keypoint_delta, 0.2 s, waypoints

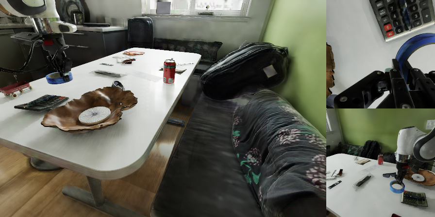R -400 241 632, 3 100 1, -85 2 53, 12. Camera 327, 2 51 86, 100 -4 0

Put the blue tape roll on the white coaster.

R523474471486501507507500494
